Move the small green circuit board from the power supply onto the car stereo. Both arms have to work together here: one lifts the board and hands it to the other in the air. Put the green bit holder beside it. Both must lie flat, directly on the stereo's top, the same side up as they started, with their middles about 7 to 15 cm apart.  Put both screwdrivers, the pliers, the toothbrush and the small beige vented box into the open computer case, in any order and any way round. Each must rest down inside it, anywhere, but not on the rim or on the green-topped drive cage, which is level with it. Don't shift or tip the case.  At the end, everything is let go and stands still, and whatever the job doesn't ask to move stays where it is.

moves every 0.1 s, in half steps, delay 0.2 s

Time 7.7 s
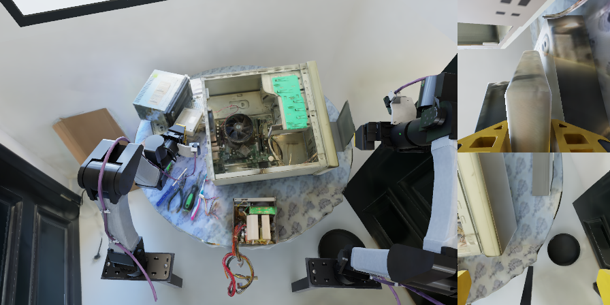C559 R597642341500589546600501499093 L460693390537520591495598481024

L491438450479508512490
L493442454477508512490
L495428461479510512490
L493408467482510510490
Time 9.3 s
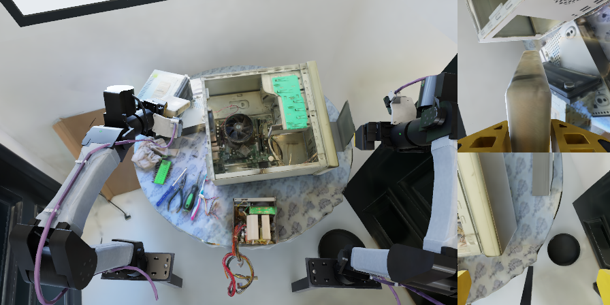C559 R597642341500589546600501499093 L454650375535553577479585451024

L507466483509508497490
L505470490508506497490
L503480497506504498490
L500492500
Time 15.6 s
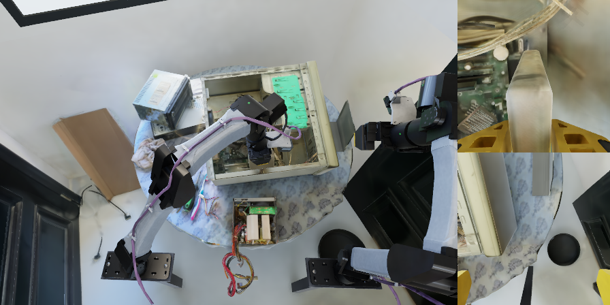C559 R597642341500589546600501499093 L528683352523597503510501400024

L495506498
L497506499
L499506498
L500504500
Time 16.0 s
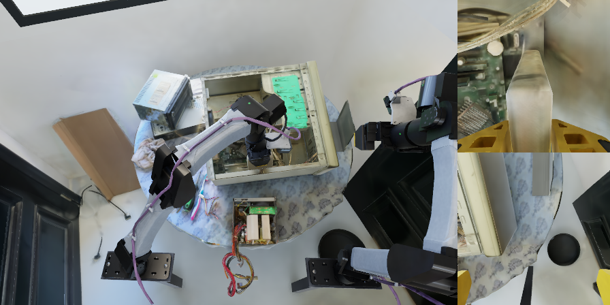C559 R597642341500589546600501499093 L527684352521598502510500401024

hold
hold
L500502500501500502514
L500502500501500502511
L500502500501500502508
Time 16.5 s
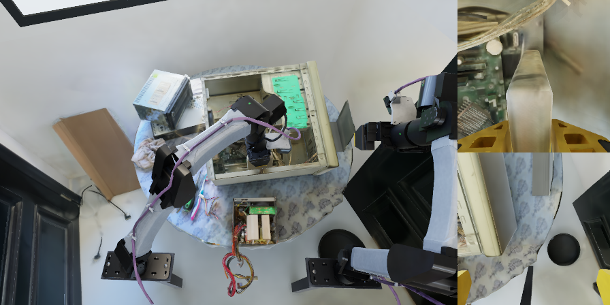C559 R597642341500589546600501499093 L527684351521598502511499401025

hold
hold
hold
hold
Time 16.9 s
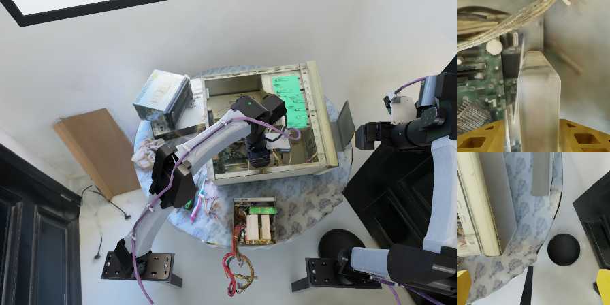C559 R597642341500589546600501499093 L527684351521598502511499401035

hold
L494468502505500490500
L488438502508500480500
L475410496517494475500
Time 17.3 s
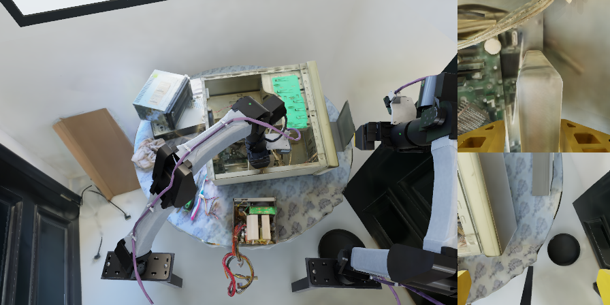C559 R597642341500589546600501499093 L527685351520598501511499401035

L467370496529488467500
L461346497543480464500
L453346493550472466500
L445376493546464474500
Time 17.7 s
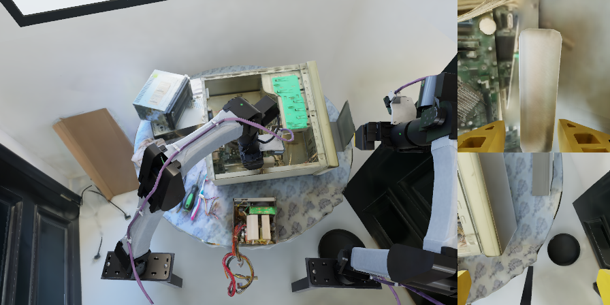C559 R597642341500589546600501499093 L520680348522597503514500401034

L441406501539456478500
L460434507530464481500
L455452505521460480500
L444460502516456480500
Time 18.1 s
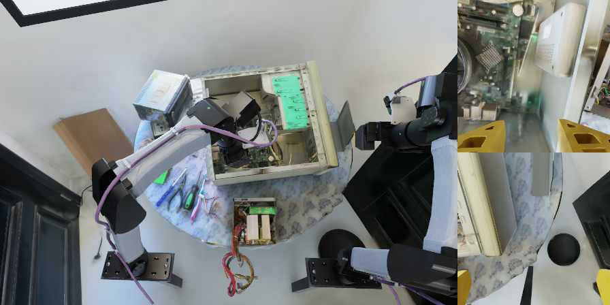C559 R597642341500589546600501499093 L509665344527594522530513406034

L427464497509450478500
L423460499509446476500
L421464504506444475500
L422474501505444477500
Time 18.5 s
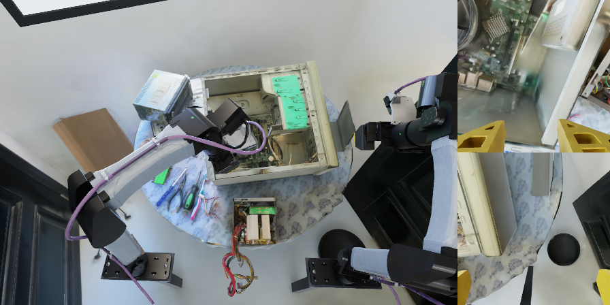C559 R597642341500589546600501499093 L499665341523594526549512413034

L423480497503444478500
L422482495503444478500
L422490493501446478500
L423498491499446479500
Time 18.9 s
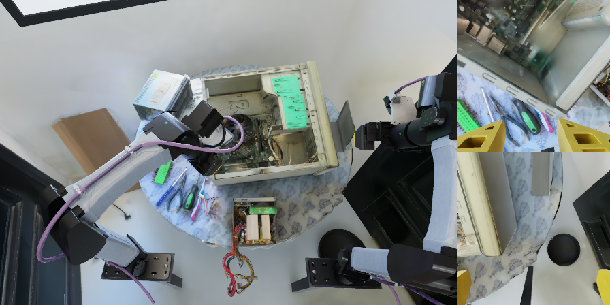C559 R597642341500589546600501499093 L485665339520594528571506430034

L432516485496450482500
L439532483495452485500
L462524488497464486500
L481534494499472485500
